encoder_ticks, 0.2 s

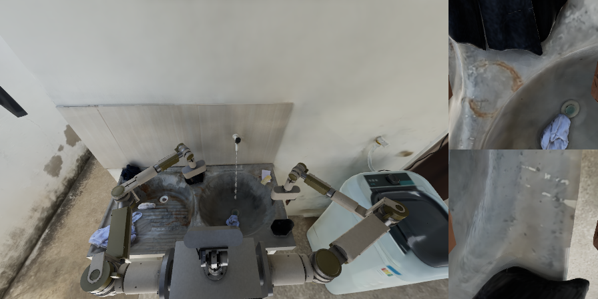R joints -1 26 -107 89 89 44, 394 -402 99, 0 0 -100, -2 -100 0, 84. L joints -1 78 -62 96 -81 106, 602 124 110, 20 -5 -98, 39 -91 13, 84. Camera -111 -14 1163, 68 -4 -74, -5 -100 1
2040,2339,828,3066,3064,2546,84,2039,2931,1339,3145,1126,3256,84

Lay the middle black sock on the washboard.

2040,2339,828,3066,3064,2546,84,2028,2907,1391,3136,1124,3311,84
